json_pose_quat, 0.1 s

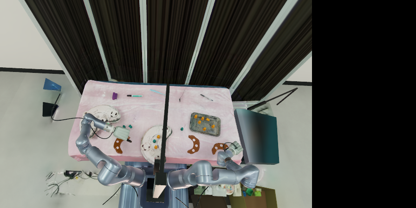R 279 -554 49, 35 28 -89, 61 -79 -1, 53, tips -23 86 128, -37 133 141, -40 79 98, -50 82 79, -68 78 74. L 289 246 121, -1 0 -100, -31 -95 0, 99, tips -8 63 138, 3 154 140, 15 78 86, 28 81 72, 46 79 68. Camera -146 24 1382, 51 0 -86, 4 -100 3
{"right": {"position": [0.279, -0.554, 0.049], "rotation": [0.079, -0.920, -0.315, -0.218], "gripper": 0.053, "thumb": [-0.023, 0.086, 0.128], "index": [-0.037, 0.133, 0.141], "middle": [-0.040, 0.079, 0.098], "ring": [-0.050, 0.082, 0.079], "little": [-0.068, 0.078, 0.074]}, "left": {"position": [0.289, 0.246, 0.121], "rotation": [0.001, -0.987, 0.158, 0.003], "gripper": 0.099, "thumb": [-0.008, 0.063, 0.138], "index": [0.003, 0.154, 0.140], "middle": [0.015, 0.078, 0.086], "ring": [0.028, 0.081, 0.072], "little": [0.046, 0.079, 0.068]}}

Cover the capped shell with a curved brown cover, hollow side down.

{"right": {"position": [0.279, -0.561, 0.048], "rotation": [0.075, -0.924, -0.303, -0.223], "gripper": 0.059, "thumb": [-0.023, 0.087, 0.127], "index": [-0.037, 0.132, 0.141]}, "left": {"rotation": [0.000, -0.987, 0.158, 0.004], "gripper": 0.103, "thumb": [-0.008, 0.064, 0.138]}}
